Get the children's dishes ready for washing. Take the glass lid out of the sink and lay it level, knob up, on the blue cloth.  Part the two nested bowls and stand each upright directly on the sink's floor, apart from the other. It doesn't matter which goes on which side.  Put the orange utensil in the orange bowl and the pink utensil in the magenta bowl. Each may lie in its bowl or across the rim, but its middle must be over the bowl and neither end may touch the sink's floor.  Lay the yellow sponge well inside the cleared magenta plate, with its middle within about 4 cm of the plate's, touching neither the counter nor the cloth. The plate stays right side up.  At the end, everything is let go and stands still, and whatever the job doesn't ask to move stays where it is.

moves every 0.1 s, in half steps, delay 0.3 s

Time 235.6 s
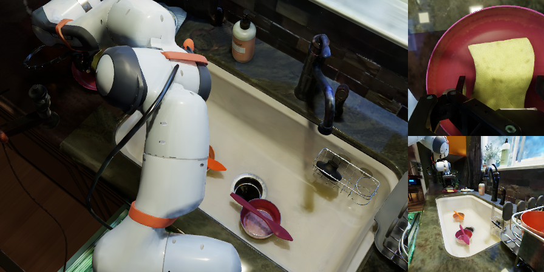C560 R425771462521598492434508426088e476667374

hold
R501484498
R500468500
R498440499
R498418495
R499410493
R501408494
R501422494
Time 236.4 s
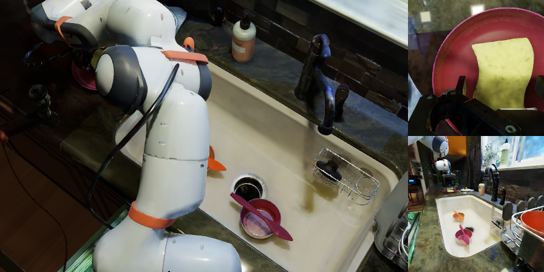C560 R425766463520598493434508425088e477665373

R500436496
R499454497
R498468499
R498482499
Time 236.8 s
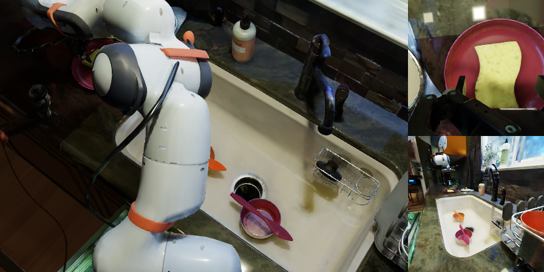C560 R426753462521598494434509425088e477660370

R497490501
R497494501
R497496501
R497496503
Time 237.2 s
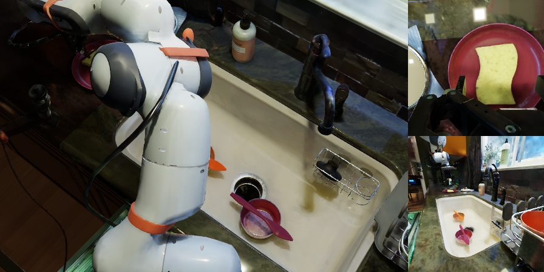C560 R426749462522597494434510425088e477658369

R495496502
R495496502
R494500504
R494504504
R496508505
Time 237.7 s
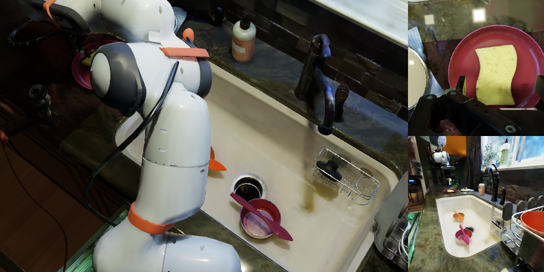C560 R426748462521597493434509425088e477658369

R497508503
R497506503
hold
hold
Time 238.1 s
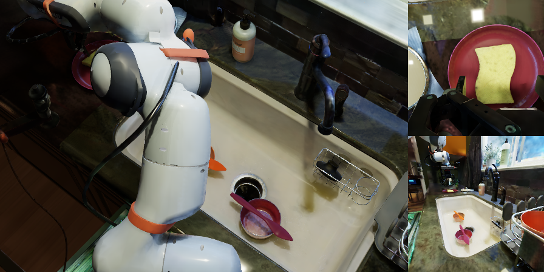C560 R426749462521598492434508426088e477658369

hold
hold
hold
hold
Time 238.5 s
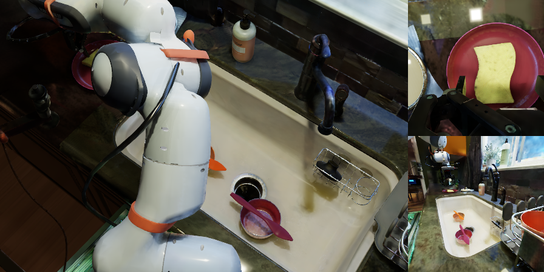C560 R425749462520598491434507425088e477659370

hold
hold
hold
R504500502
R504500502
R504500502
R504500502
R504500502
R504500502
R504500502
R504500502
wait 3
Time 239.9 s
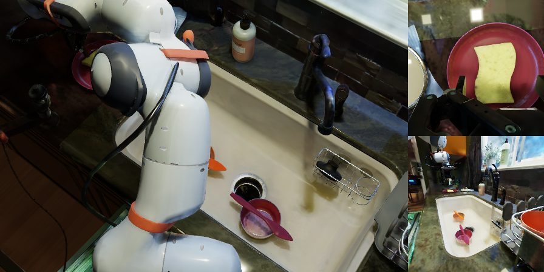C560 R425749462520598491434507425088e477659370

done
